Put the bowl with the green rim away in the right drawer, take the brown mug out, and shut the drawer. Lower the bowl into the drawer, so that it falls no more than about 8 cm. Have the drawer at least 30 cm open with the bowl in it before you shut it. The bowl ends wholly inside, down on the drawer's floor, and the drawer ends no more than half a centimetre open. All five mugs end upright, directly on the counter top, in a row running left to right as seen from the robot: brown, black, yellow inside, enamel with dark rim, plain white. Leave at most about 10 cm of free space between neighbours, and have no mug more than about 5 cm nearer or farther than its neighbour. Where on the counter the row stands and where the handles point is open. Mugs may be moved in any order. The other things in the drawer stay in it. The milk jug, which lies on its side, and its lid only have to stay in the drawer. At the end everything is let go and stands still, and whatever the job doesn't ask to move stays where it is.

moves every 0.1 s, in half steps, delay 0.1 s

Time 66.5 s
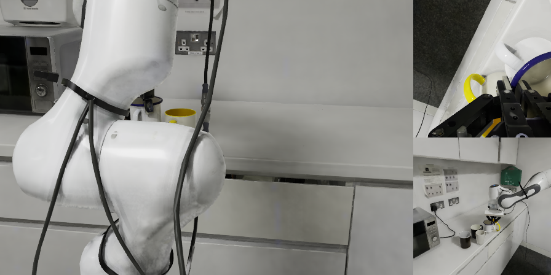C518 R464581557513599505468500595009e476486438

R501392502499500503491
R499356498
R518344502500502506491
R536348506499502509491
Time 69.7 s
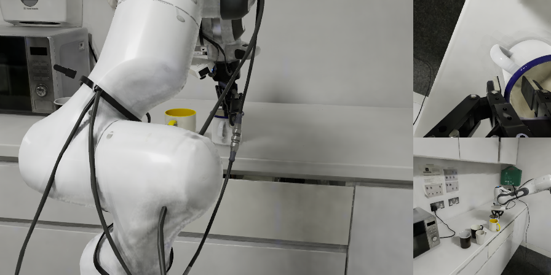C518 R516592567510599502470501595030e492499450

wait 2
R498472501
R496442500
R480408499502496499500
R465382492500494496500
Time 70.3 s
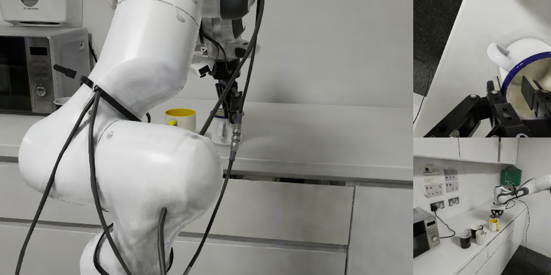C518 R516590568509599504470499595030e491498449

R416398486504480488500
R375424485509468478500
R346456481510458471500
R337476475514454463500
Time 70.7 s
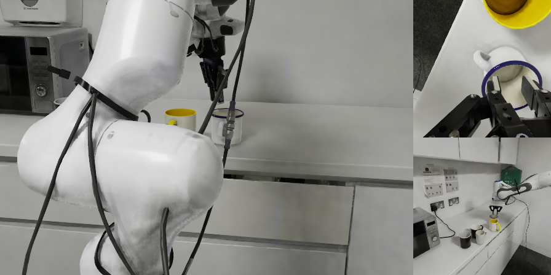C518 R500576571514598511457496590030e485492445

R355484473515458465505
R376484471515464467505
R415482472513474472500
R442482477511482477500
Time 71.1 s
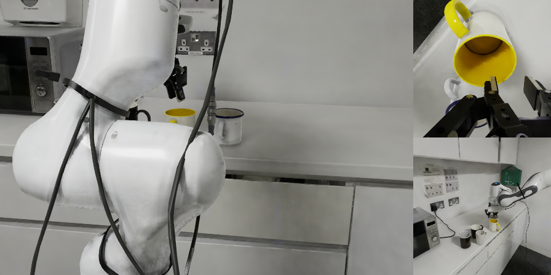C518 R479575570523595521440497580036e478487440

R475482479507490485500
R494484485507496489500
R508486488505500492500
R509486490504502492500
